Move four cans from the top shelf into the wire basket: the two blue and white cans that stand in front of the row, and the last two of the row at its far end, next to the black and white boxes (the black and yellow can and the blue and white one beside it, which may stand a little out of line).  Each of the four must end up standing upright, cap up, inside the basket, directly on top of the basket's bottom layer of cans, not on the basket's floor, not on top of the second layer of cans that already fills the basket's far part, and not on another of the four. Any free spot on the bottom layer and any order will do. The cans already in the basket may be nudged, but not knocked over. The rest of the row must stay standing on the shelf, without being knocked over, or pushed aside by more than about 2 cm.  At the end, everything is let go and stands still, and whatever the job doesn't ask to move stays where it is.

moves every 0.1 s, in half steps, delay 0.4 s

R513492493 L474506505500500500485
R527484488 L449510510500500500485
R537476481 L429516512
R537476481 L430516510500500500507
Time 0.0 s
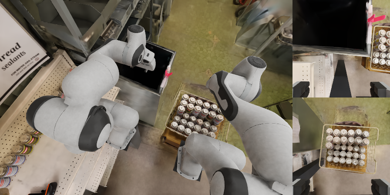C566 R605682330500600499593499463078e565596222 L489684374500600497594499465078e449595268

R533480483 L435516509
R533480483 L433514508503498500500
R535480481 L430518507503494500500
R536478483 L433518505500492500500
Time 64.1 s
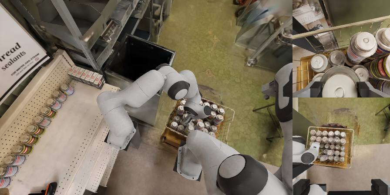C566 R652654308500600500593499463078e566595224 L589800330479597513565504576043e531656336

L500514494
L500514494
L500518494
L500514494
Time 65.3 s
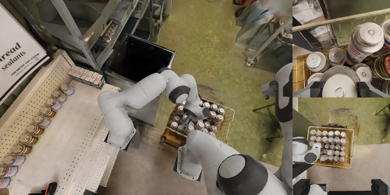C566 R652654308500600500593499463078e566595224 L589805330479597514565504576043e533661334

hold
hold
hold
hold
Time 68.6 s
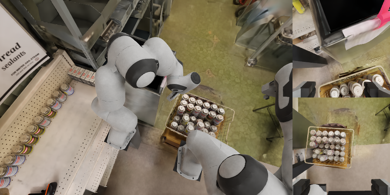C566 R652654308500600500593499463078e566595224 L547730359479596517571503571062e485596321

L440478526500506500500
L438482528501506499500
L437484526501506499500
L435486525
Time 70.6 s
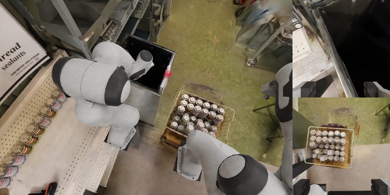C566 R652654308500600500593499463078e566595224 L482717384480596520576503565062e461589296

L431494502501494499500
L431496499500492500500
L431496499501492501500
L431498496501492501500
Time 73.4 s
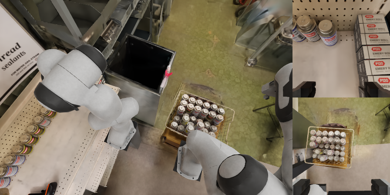C566 R652654308500600500593499463078e566595224 L381718367470595512538500593062e446590303

L438520506
L464512506
L469508505
L469508505
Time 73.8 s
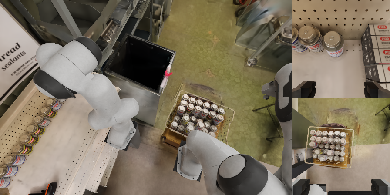C566 R652654308500600500593499463078e566595224 L367722367470595511536500593062e441593313

L460512504
L470512506
L479506506
L483506502
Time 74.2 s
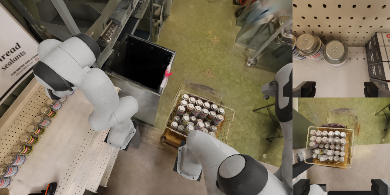C566 R652654308500600500593499463078e566595224 L359724368470595512536500593062e437595320

L489506502
L490504504
L487504504
L484504501
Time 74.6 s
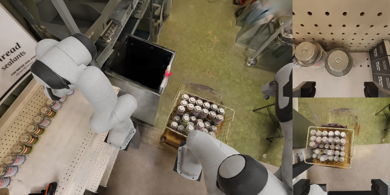C566 R652654308500600500593499463078e566595224 L354726368470595512536500593062e433597322

L486506502
L491504503
L497502503
L501500501
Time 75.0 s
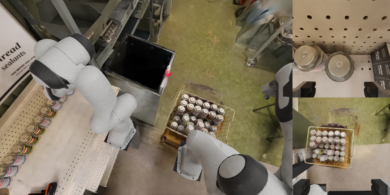C566 R652654308500600500593499463078e566595224 L351726368470595512536500593062e431598323

hold
hold
L487516507
L473532512
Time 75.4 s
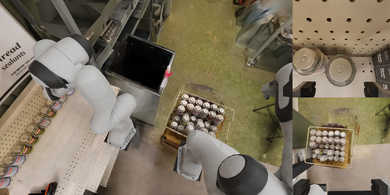C566 R652654308500600500593499463078e566595224 L350727369470595512536500593062e428600325

L467544512
L474542510
L487528507
L493520504
L497512503
L497508503
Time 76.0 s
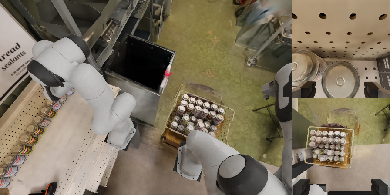C566 R652654308500600500593499463078e566595224 L345734370470595511536500593062e423604328

L497504503501500501467
L499502501501500501467
L500502500500500500481
L500502500500500500487
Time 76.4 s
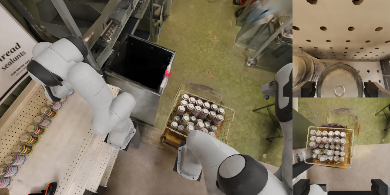C566 R652654308500600500593499463078e566595224 L344737371470595511536500593062e421606330

L500502500500500500487
L500502500500500500487
L504484499
L507466496
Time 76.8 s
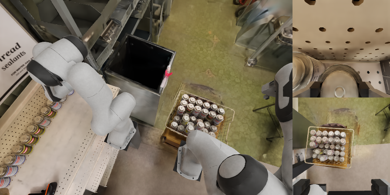C566 R652654308500600500593499463078e566595224 L344737371470595512536500593043e422605328

L527432488
L544410483
L567404475
L573406473
L563418474
L552428476
L524462488
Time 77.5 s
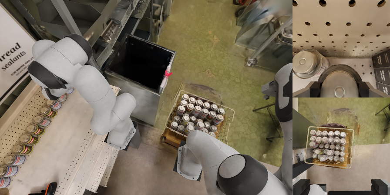C566 R652654308500600500593499463078e566595224 L352722368470595512536500593043e433597319

L509488497
L497502503
L496498504
L497494503
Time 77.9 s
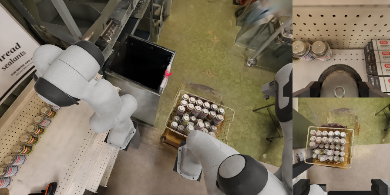C566 R652654308500600500593499463078e566595224 L363708364470595512536500593043e446590305

L499494501
hold
hold
hold
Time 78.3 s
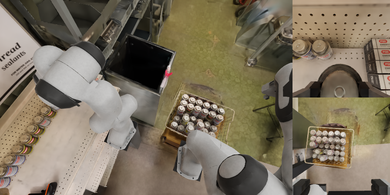C566 R652654308500600500593499463078e566595224 L363709364470595512536500593043e446590304

hold
hold
L530498502
L559498502
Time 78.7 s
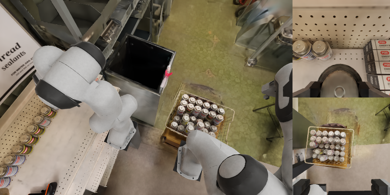C566 R652654308500600500593499463078e566595224 L363709364470595512536500593043e448590302

L559496502
L552496500
L555498503
L576498508
L573496508
L566496509
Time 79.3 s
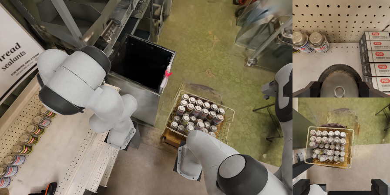C566 R652654308500600500593499463078e566595224 L373708364470595512536500593043e453589297

L567500514
L570500517
L567498519
L566498521497500500490
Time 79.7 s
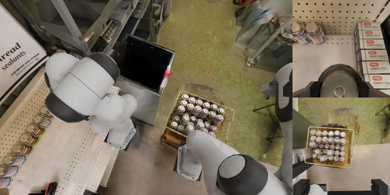C566 R652654308500600500593499463078e566595224 L388708366470595512536500593043e459589291

L569500524
L567500525
L566500526
L564502528
